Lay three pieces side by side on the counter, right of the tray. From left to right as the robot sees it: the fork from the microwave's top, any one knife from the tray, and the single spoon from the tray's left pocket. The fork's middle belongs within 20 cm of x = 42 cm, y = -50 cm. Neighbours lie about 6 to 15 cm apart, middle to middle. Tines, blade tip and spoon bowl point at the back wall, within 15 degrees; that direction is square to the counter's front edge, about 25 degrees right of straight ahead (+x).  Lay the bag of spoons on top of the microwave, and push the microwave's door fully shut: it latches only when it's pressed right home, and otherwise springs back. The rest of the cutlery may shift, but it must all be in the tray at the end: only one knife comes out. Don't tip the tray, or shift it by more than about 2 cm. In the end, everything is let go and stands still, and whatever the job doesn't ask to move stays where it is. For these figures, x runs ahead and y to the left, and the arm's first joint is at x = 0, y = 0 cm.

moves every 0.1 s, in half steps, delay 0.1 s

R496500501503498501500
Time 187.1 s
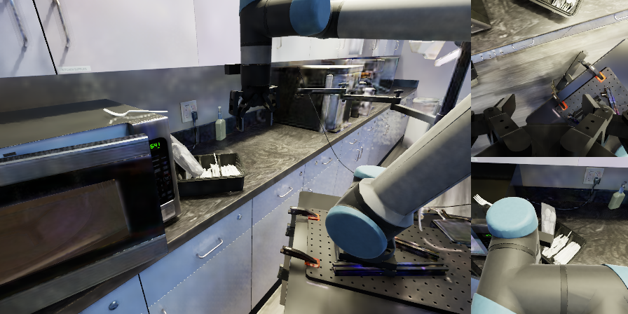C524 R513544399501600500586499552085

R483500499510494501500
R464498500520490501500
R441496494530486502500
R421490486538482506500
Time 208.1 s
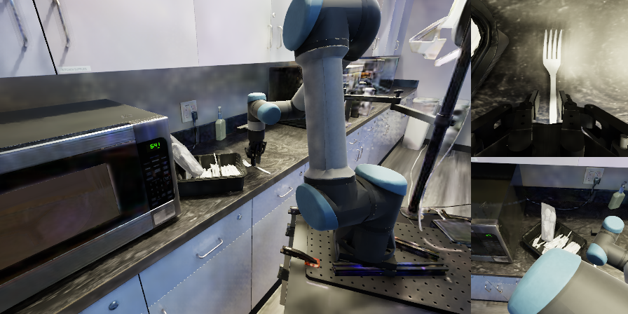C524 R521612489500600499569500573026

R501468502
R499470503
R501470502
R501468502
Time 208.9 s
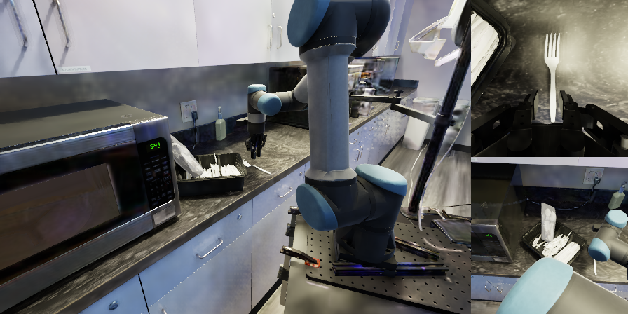C524 R521603489500600499569500573034

R501472502502500499540
R501468502500500500534
R499470503501500502531
R499482503501500502519
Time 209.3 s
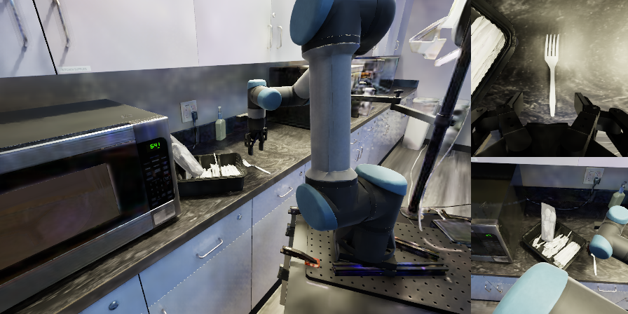C524 R521599489500600499569500573072

R498492501503500501507
R500494500
R500494500
R500496500
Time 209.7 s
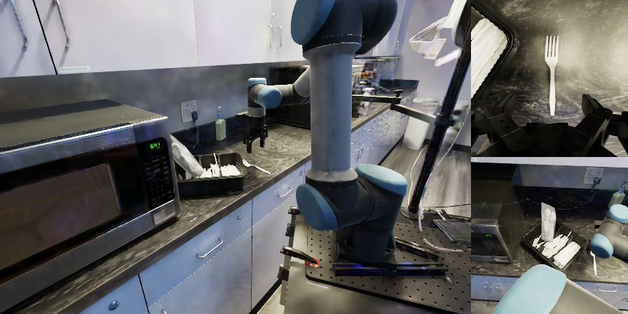C524 R521598490500600500568500573085

hold
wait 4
R487500499504500499500
R452498489515498497500
R404494475530496494500
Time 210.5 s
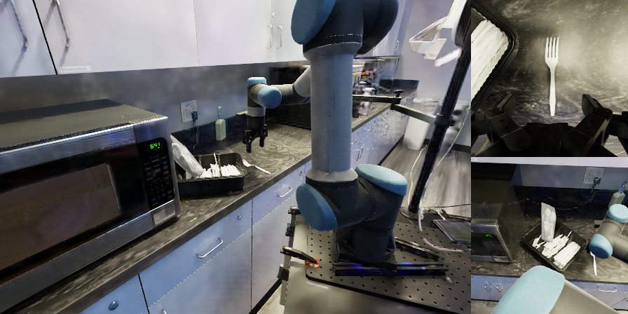C524 R519597490500600502568498573085

R361488454542496498500
R337478433551498504500
R333470412552500513500
R348464402548500518500
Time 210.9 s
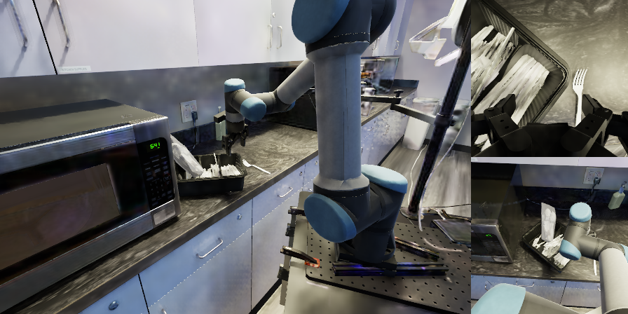C524 R494594481499596529567479571085

R378466408537500519500
R424478433522500514500
R467494469509500506500
R493504493
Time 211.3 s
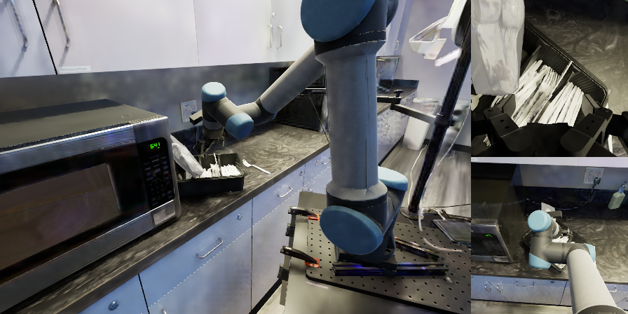C524 R474588466490587549570472565085

R500504500
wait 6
R484502498505500504500
R450500490513500513500
R410500476523500523500
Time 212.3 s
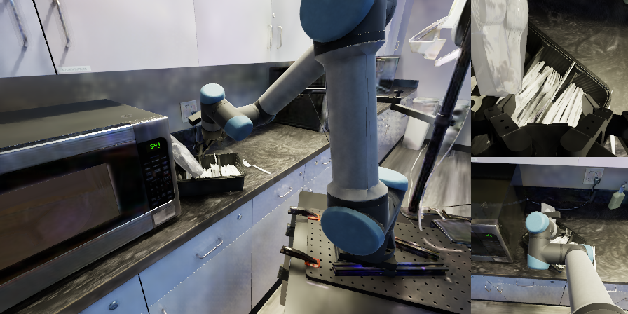C524 R472588465488585551571471565085

R390500461527502530500
R395498455524502529500
R428498464516500523500
R466498482508498512500
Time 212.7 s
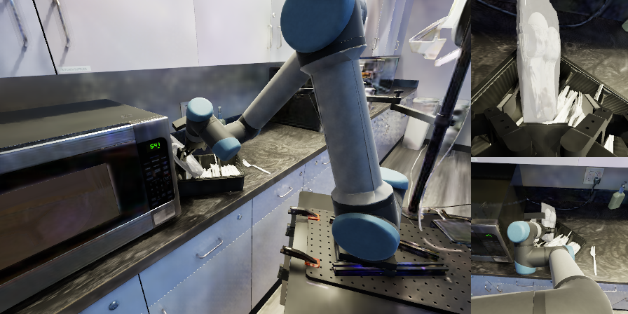C524 R454588459475573563576474560085

R492500496
hold
hold
hold
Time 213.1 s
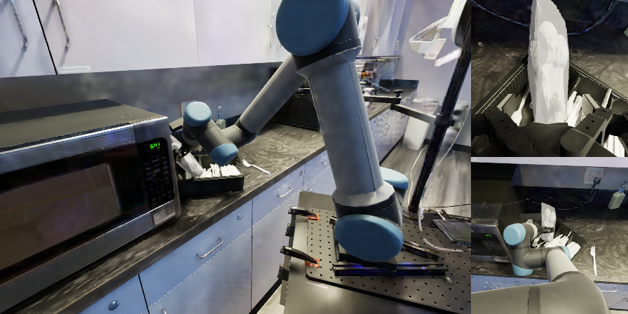C524 R452588457472571565576475560085

R497508507
R494516513
R493520519
R492520520
R492518520
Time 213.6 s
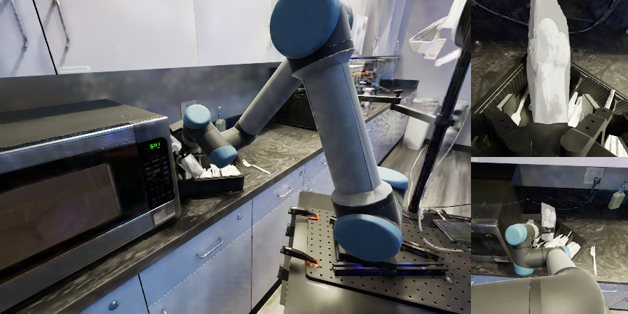C524 R451591459472571565576475560085

R492518520
R493518522
R491518523
R491518523
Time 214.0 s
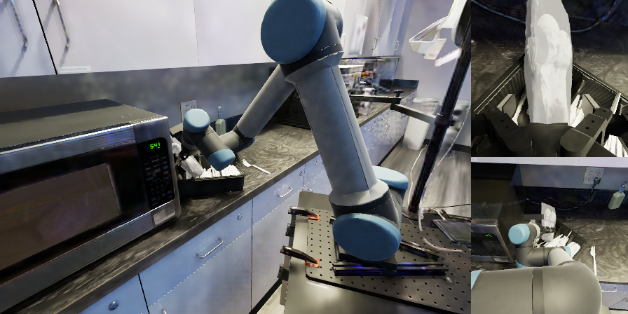C524 R450594463472571565576475560085

R490516521
R492518520
R492518520
R493518522
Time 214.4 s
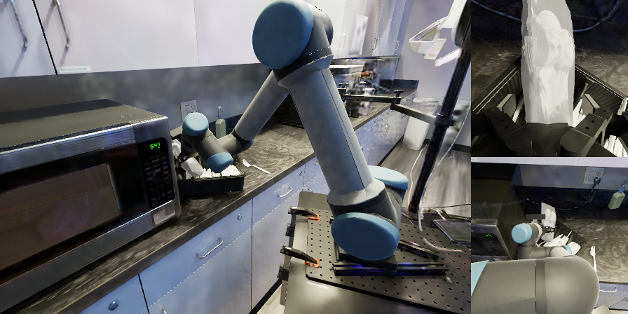C524 R448598466472571565576475560085

R491516523
R494510516
R496504508
hold
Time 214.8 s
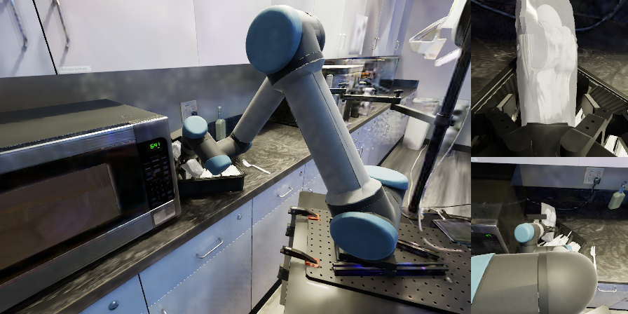C524 R447601469472571565576475560085

R499498503500502500460
R499498503500502500460
R499498503500502500460
R498498501500500500460
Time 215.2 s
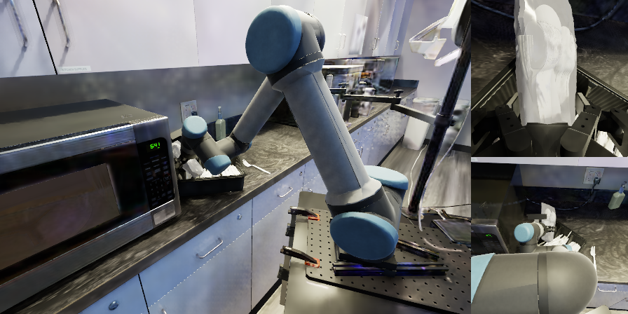C524 R447601469473571565577475559061

R500498500500500500460
R500500500500500500460
R500500500500500500460
R500500500500500500460
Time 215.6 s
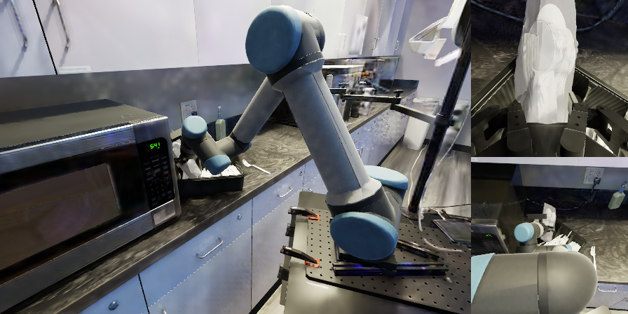C524 R447601469473571565577475559046

hold
hold
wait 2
R500488500
R500478500
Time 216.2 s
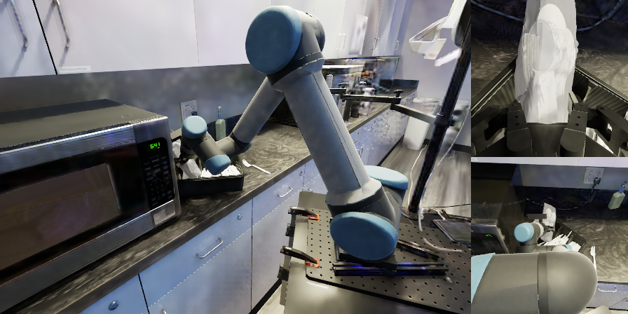C524 R447601469473571565576475559046

R500468500
R500466500501500502460
R498462501501500502460
R498462501501500502460
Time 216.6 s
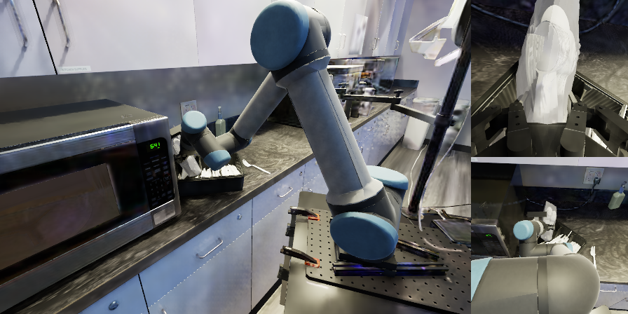C524 R447596469473571565576475560044

R498462501
R500462500
R498472501
R498484501
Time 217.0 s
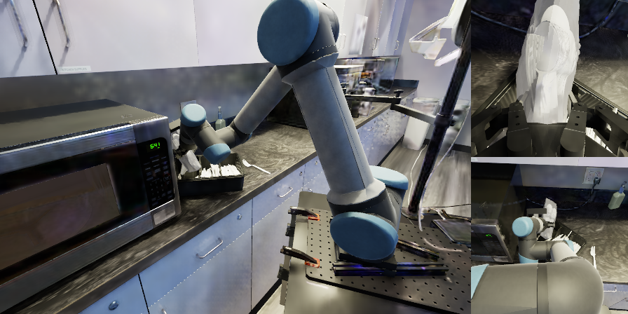C524 R447591469473571565576475560044

R498492501
R498492501
R498492501
R498494501
R500496500
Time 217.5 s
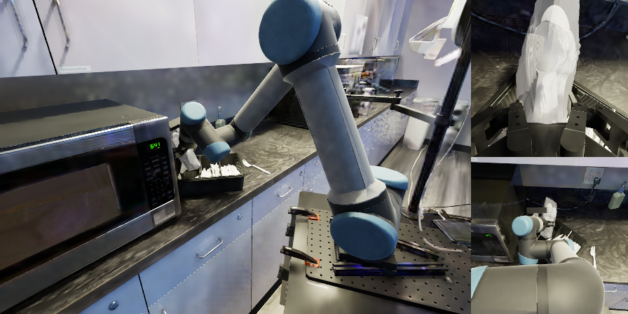C524 R447590469473571565576475559044

hold
hold
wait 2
R498490497
R494464487499498498490
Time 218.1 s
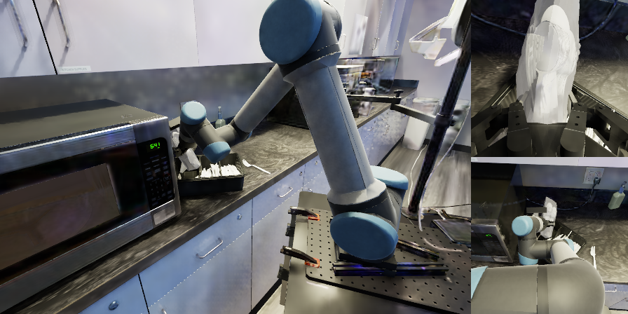C524 R447589469473571565577475559044

R489426473498494497490
R491388458497492495490
R494360441497490492490
R503340426496488491490
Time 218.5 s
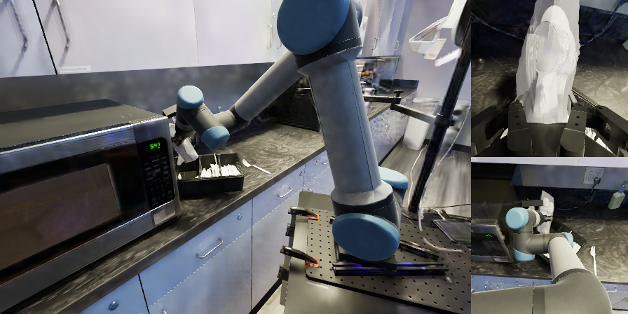C524 R446575464472573563574475562044

R517328414496486491490
R533326406497486492490
R548334403497488492490
R556352405497490492490
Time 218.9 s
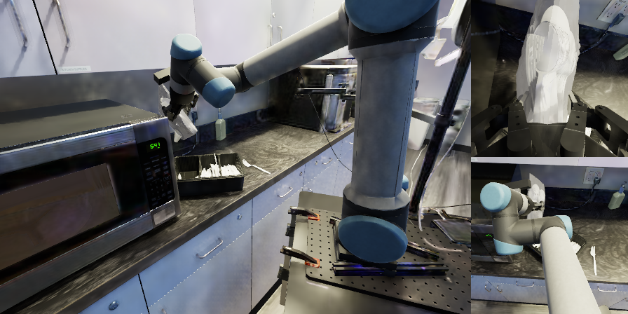C524 R450545448471576559567472569044

R560374417497490492490
R552406434498492494490
R534440458501494497490
R514474481
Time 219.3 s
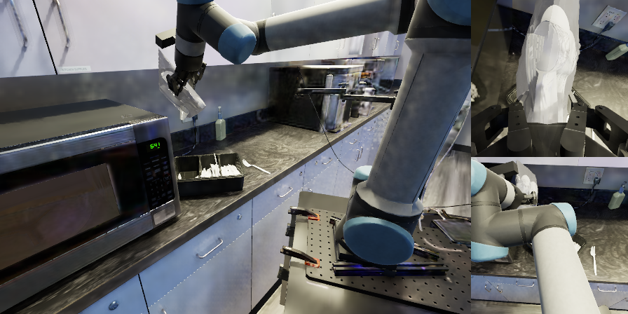C524 R460523434471578556562471573044

R502494496
hold
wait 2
R493500497499498496490
R477498494496488491490
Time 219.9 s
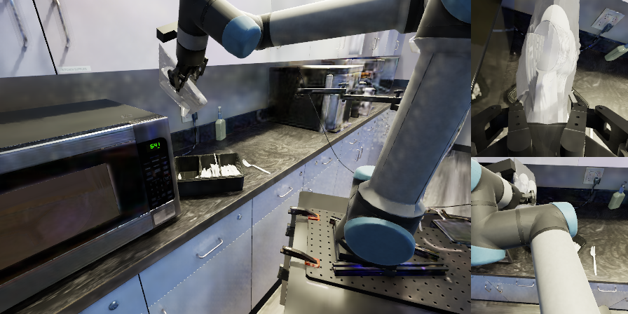C524 R461521432471578556561470573044

R452494486492474481490
R428492476488460472490
R412490465486448464490
R404490454482438462490
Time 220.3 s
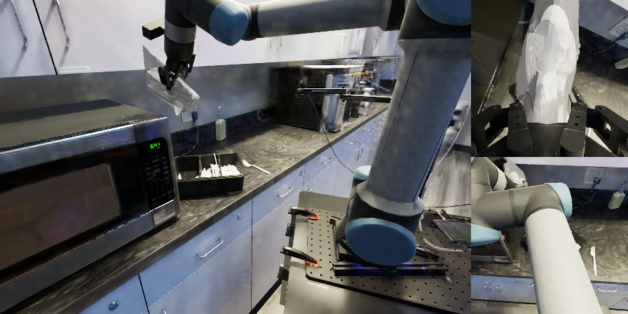C524 R452519429472584547543468584044

R402490443477432462490
R406490431476428463490
R412492422472426466490
R423494417472424468490
